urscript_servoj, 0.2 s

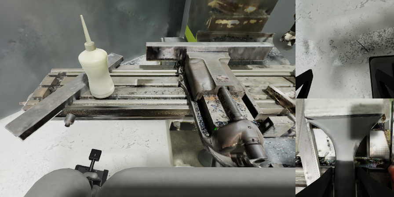R joints -61 82 -65 -51 62 24 -50, 406 -660 16, 52 4 -85, 5 -100 -2, 36. L joints 52 31 13 -132 2 47 -3, 279 308 -360, 47 16 -87, -9 -97 -23, 89. Torso joints 700. Base. Camera 63 61 362, 69 0 -72, 0 -100 1
servoj([-1.0677, 1.4235, -1.1418, -0.8974, 1.0835, 0.4264, -0.8684]) # right
rq_move(154) # right
servoj([0.9113, 0.5424, 0.2217, -2.3013, 0.0358, 0.8175, -0.0479]) # left
rq_move(2) # left
set_torso([0.700])
set_base([0.000, 0.000, 0.0000])

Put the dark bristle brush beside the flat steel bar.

servoj([-1.0679, 1.4248, -1.1427, -0.8994, 1.0877, 0.4233, -0.8594]) # right
rq_move(255) # right
set_base([0.000, 0.000, 0.0002])
